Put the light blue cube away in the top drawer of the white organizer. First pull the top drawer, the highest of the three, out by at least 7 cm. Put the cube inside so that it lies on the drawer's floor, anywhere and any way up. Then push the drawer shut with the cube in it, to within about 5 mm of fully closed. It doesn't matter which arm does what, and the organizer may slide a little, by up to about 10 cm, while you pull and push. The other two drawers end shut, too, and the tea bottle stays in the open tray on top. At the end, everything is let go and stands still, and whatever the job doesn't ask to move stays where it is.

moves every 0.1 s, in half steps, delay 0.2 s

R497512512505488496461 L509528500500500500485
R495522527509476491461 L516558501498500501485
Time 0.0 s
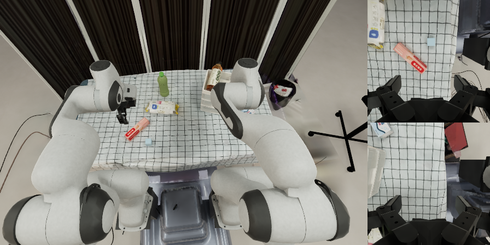C559 R550703377499600500504500400084e554619259 L423700377500600504506504400085e429619256

R493522523506482490465 L516556501498500501489
R496520520504484494474 L515552504
R499514521506480493483 L516550501
R497520526507480492492 L522572499497500499500
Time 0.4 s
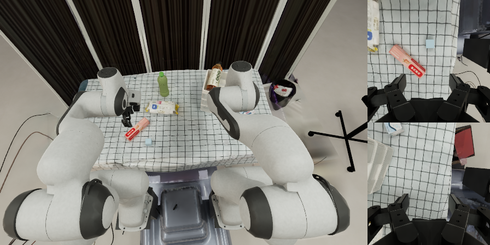C559 R549706381504600504517504402058e555618261 L425710377500600503506503400070e429618259

R496524524506480490500 L523576502
R496520524506480490500 L520568506
R496518524507480492500 L521568503
R496520524507478492500 L521570501499502498500
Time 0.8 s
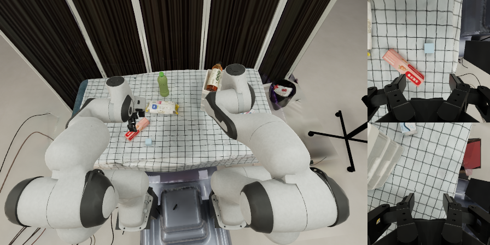C559 R548710386508599510532507406046e555617264 L429723377500600501506501400070e428615265

R498522525507478492500 L521570503
R498522525507480492500 L520568504498500501500
R498522528507478492500 L519570502
R496522529506476490500 L519570502
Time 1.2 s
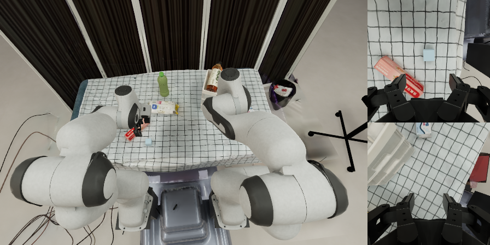C559 R547714391512598517547509412046e555615268 L433737377500600501505501400070e428612276

R496520524506480490500 L512556503499500498500
R498522528508478489500 L509556500
R497526532510472489500 L505558502
R498532538510470489500 L505542502
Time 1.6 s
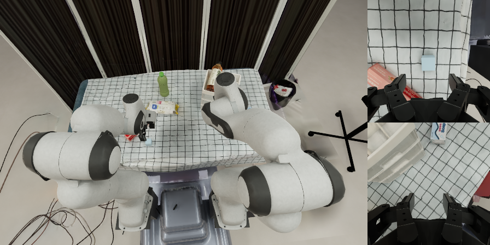C559 R546718396515596524562510422046e554614273 L436751377500600500505500400070e429611290

R498532538510468489500 L503516501
R500528538510468489500 L501492502
R502528537512470488500 L501494497
R500530538512470488500
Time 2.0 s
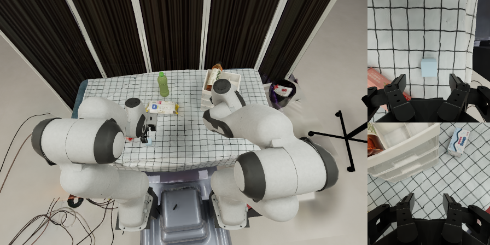C559 R545723404516592535579509440046e553612281 L436757377501600500505500400070e429611299

R499530540512468488500
R500518524506484493500
R502512523506486493500
R498510523506480490500
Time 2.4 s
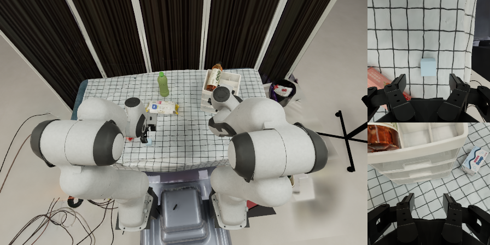C559 R545729410514588545591506459046e550611292 L436757377500600500505500400070e429611298

R500518524508482494500
R505516515504492498500
R501506515503492496500
R495504513502490495500
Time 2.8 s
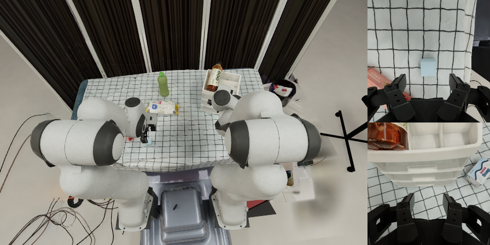C559 R545732414513586550595504470046e549611299 L436757377500600500505500400070e429611298

R500512513503490496500
R503512516504490498500
R502510514505490496500
R500508513505490496500
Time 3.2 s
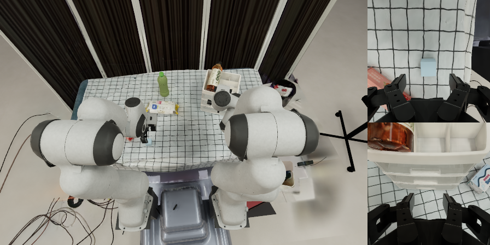C559 R545733417511584552597501477046e550611304 L437757377501600500505500400070e429611298

R498504510504494498500
R501502506
hold
hold
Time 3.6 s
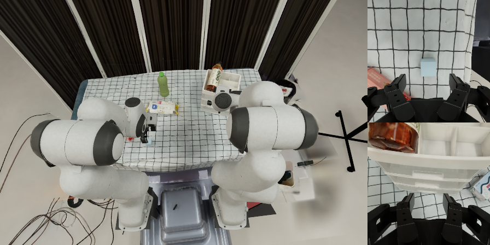C559 R545735419510583555598500482046e552612308 L437757377501600500505500400070e429611298

hold
R502518519499506498500 L498524501
R503538539499510498500 L498550501
R501544550499510498500 L498564501
R503532543500508500500 L497552504
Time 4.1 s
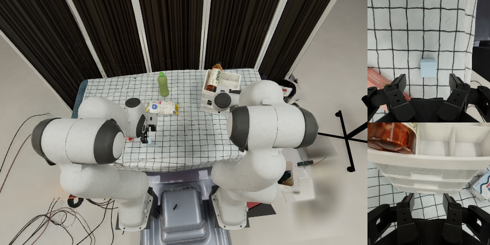C559 R545737421512583555598499480046e552612311 L437760377501600500505500400070e430611301

R506514526 L497528504
R502510519 L496522502
R502512519 L498524501
R502512519 L498524501
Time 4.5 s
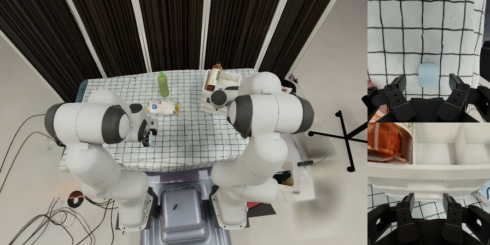C559 R546742428515583554597499475046e556615322 L437769377501600500505500400070e430614314

R502508514 L496518502
R502504508 L496506502
R503502507 L496506502
R504504509 L498512501
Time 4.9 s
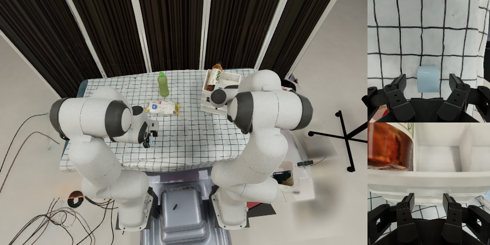C559 R546744431515583554597499475046e557617325 L437773377501600500505500400070e430616320

R503506512 L498516501
R503506512 L498516501
R502504508 L498508501
hold
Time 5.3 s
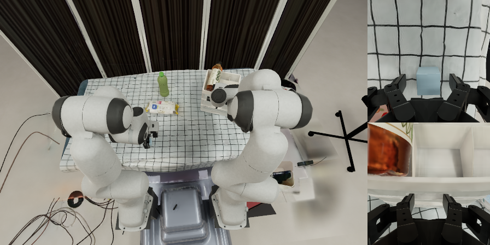C559 R546745433515583554597499475046e558617327 L436776377501600500505500400070e430617323

hold
hold
hold
R502500504500502500520 L500498500499500503460
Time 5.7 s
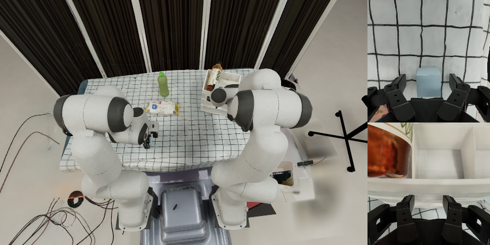C559 R547745433514583554597499475046e558618327 L436777377501600500505500400070e430617324

R503502505501502502520 L500498500499500503460
R502502504501502502517 L500498500500500500460
R500500500501500502509 L497500499500500500460
R498498486500500500509 L497500499500500500460
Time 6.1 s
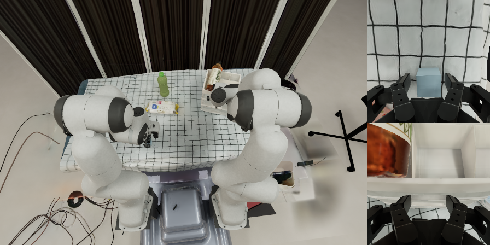C559 R547746434515583554597500474057e558618328 L437776377500600500505500400052e430617324

R495498476500500500509 L504500500500500500462
R489498454500500500508 L503474501500500500470
R486498442500500500508 L500448500500500500470
R484498439500500500508 L500426500500500500470
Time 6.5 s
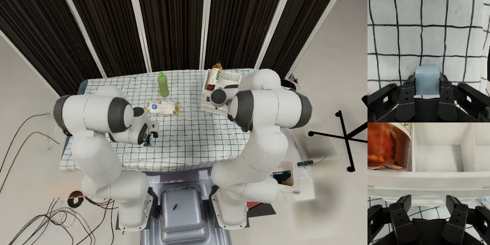C559 R546746431514583554597500474057e558617326 L436776377500600500505500400030e430616322

R485498441500500500508 L504426498
R488498450500500500508 L505442497
R487498453500500500508 L514444502498492501490
R487498453500500500508 L520440506498482501490
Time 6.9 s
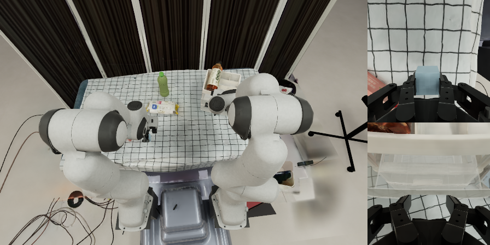C559 R543746420514583554597500474057e554614319 L437762378500600500505500400030e430612306

R490498460500500500508 L521450508500484500490
R492498464500500500508 L524450509500480500490
R491498467500500500508 L528452509500472500490
R493498470500500500508 L527456510498480501490
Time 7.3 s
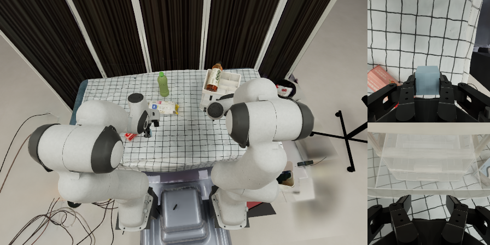C559 R541746412515583553597500474057e552613313 L440751379500600500516500401030e430611293

R496498482500500500508 L524458509498482501490
R500498496500500500508 L519468507499480498490
R500498500500500500508 L522464509500484500490
R500498500500500500508 L518472505498488501490
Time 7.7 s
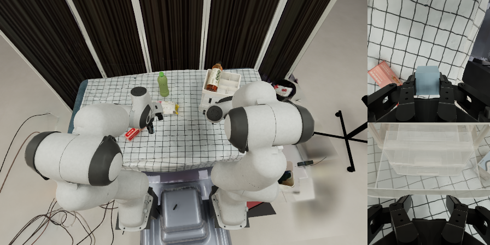C559 R540746408515583553597500474057e550612310 L445742381499600500532500405030e431611287

R500498500500500500508 L513480505498490501490
R502498499500500500508 L509484505500490500490
R502498499500498500508 L508484503500492500490
R502498499500500500508 L508484503500494500490
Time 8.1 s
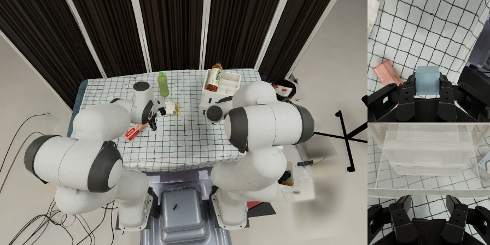C559 R540746408515583553597500474057e550612310 L449737383499600500541500409030e431611284

R500498500500500500508 L508486503500494500490
R499500498502500499508 L508488503500494500490
R499500498502500499508 L507488501500494500490
R500500500500500500508 L505490502499494498490
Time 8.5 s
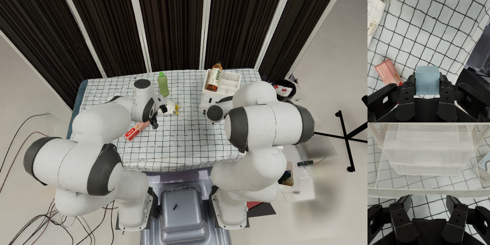C559 R540746408514584553597500474057e551612310 L450734383499600500545501411030e431611283

R500498500500500500508 L503494501
R500498500500500500508
R500500500500500500508
R500500500500500500508
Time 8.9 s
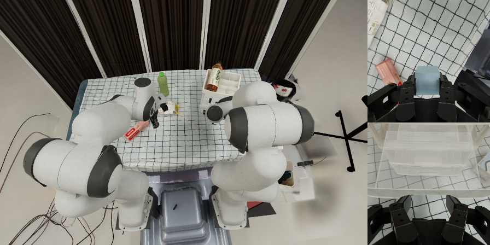C559 R540745408515583553597500474057e550612310 L451732384500600500548500412030e431611282

R500500500500500500508
R500500500500500500496 L527490510500494500490
R499500498 L551480520500486500490
L570476527500484500490
R500502496 L568482528500484500490
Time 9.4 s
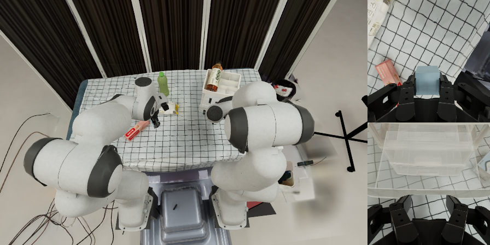C559 R540745408515583553597500474055e550612310 L454731385500600500551500414030e432611283

R499504494 L563484526500482500490
R497504495 L538490515500490500490
R496498486498500501500 L538490515500490500490
R496494478495500503500 L546492518502484499490
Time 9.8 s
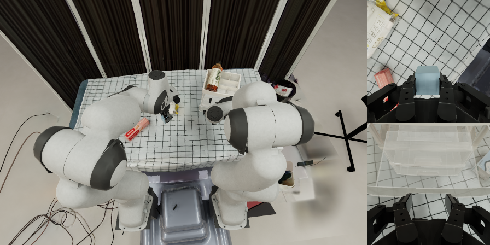C559 R540745408515583554597500474053e550612309 L468727390500600501560500420030e434611289

R496492469493500503500 L570488527502484499490
R500496480 L548492517500490500490
R514490478494500501500 L537496518499490503490
R527480474490500502500 L548496522501486502490
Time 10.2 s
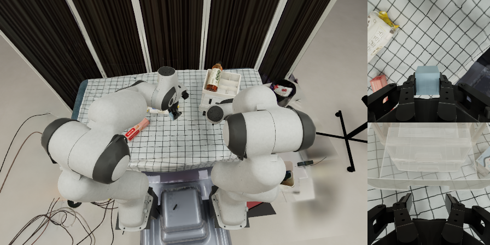C559 R539743404513585552597500474053e549611304 L479725393501600501568500426030e436611294

R538470464486500504500 L573494528503484501490
R522482472490500502500 L544496519500490500490
R533484480488498503500e537500447 L535498519500490500490
R554478488486500502500 L548500522500484500490
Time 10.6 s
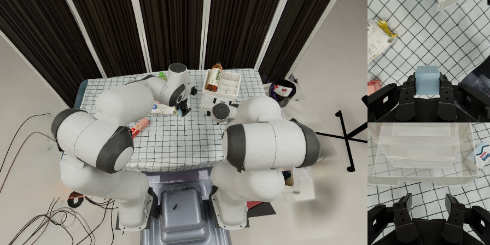C559 R544739400513587547597500474053e549611294 L490724397501600502574500433030e437612301

R569472487485500505500 L575500527503482501490
R537482489488498503500 L548502517501490502490
R535484490488498503500 L537500518501490502490
R548482489486500504500 L546498523500484500490
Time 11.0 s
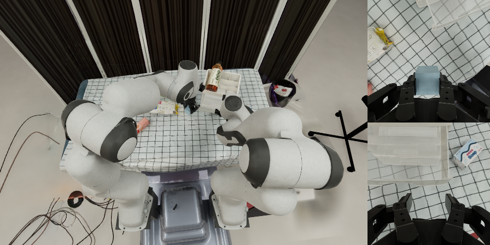C559 R555734398511591540597500474053e558612283 L501724401502600502580500441030e439613309

R568470490485500505500 L573500528502484499490
R540478492490498502500 L546502518501490502490
R534484493490498502500 L537500518501490502490
R542482491486500504500 L548498522501486502490
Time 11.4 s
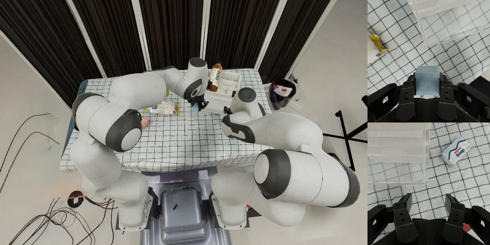C559 R565729396508594532597500475053e565614276 L512724405502600503586500449030e441616317

R570470489485500505500 L573502528503484501490
R543476493490500502500 L546504518501490502490
R532486492490500502500 L538500520503488501490
R538484491488498503500e518504500 L546496523502484499490
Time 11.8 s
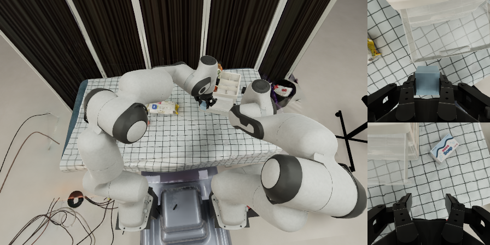C559 R576724394506597525597500474053e568615272 L523724409502600503590500457030e445620325

R565470492485498505500e520504500 L572502526502484499490
R539478495490500502500 L548506517499490503490
R528484494490500502500 L537510522502490504490
R532486494490498502500 L547514524503484501490
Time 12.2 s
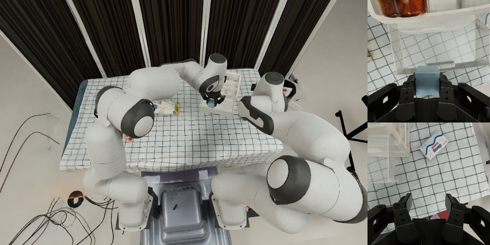C559 R585719392504598517597500475053e571616271 L534724412502600504594499466030e449624332

R552478493488500503500 L562522524502486499490
R530486499492500502500 L542540518501492502490
L517544518
R492506502 L510544511
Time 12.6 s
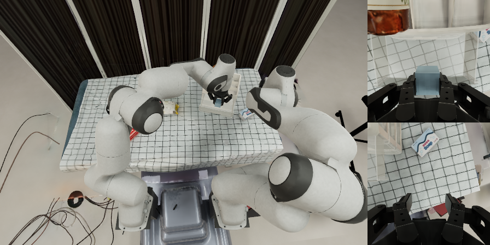C559 R593715391503599511597500475053e572616272 L544728416502600504597499474030e455631338

L510538506
L503528505
L498524505
L500522504
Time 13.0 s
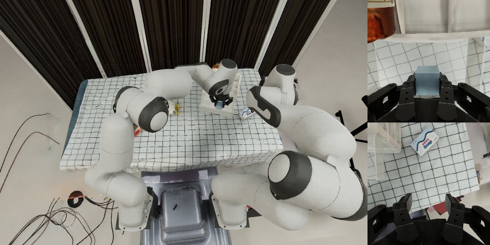C559 R593716391503599510597500475053e572616273 L546737418501600504597500475030e458635342

L501516502
L502512504
L499512503
L499518503
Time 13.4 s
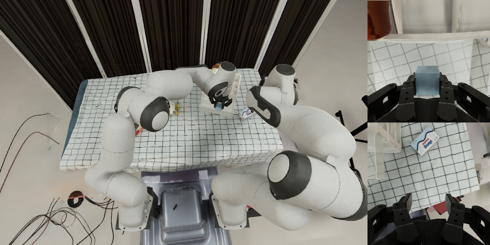C559 R593716391503599510597500475053e572616273 L546740418501600504597500475030e458637343

L500518504
L502512504
L501504502
L501504502
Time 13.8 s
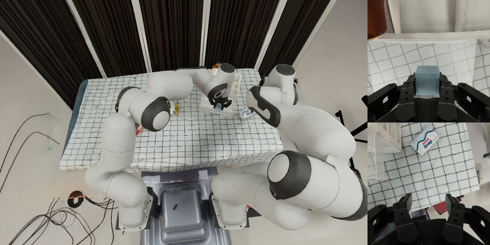C559 R593716391503599510597500475053e572616273 L545743418501600505597500475030e459637344

L501504502
L501504502
L501504502
L501504502
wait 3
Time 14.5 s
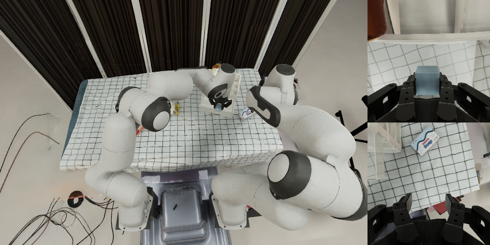C559 R593716391503599510597500475053e572616273 L546743418501600505597500475030e459638344

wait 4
L500502500500500500540
L500502500500500500540
L499480498500500500540
L498452496500500500540
L492418484500500500537
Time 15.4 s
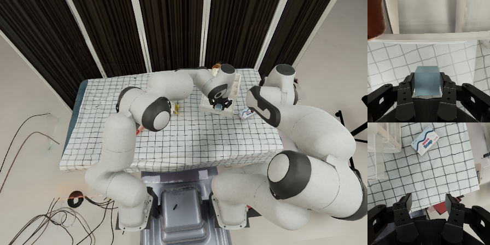C559 R593716391503599510597500475053e572616273 L546744418501600505597500475044e459637343

L491410471499502498528
L481442451508500489519
L473474438516498482511
L474500444514498482500
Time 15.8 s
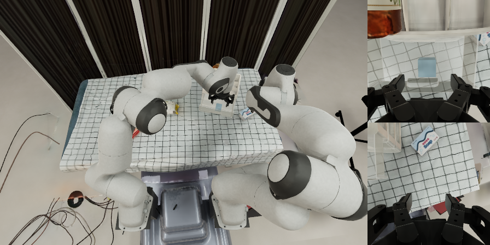C559 R593716391503599510597500475053e572616273 L545729415503600507597499475079e456631337

L477502447514498482500
L482502449517496481500
L479508446517496483500
L479532461517498483500
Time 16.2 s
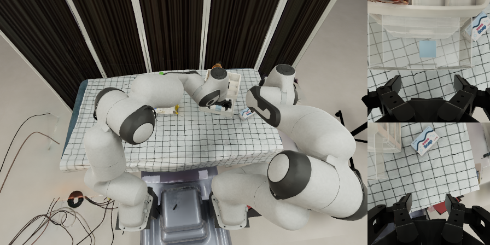C559 R593716391503599510597500475053e572616273 L541728405515597519597490476085e449621325

L492550488519498480500
L494550492515498484500
L499548507514498487500
L510538535518496487500
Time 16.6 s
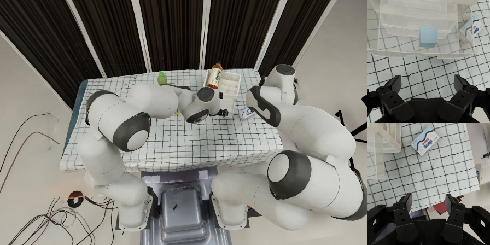C559 R593716391503599510597500475053e572616273 L538736398527591530595480476085e448618320

L513536547513498490500
L514526549
L514492567
L513488560
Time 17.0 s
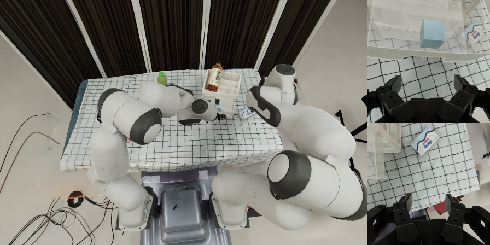C559 R593716391503599510597500475053e572616273 L540745403534586538593474475085e453623327

L517500560
L519500568
L512498550
L512496539
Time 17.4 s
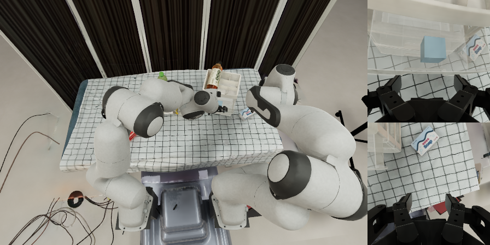C559 R593716391503599510597500475053e572616273 L543744416534586539593474475085e454627334

L510494535
L511494541
L507496534
L505496524
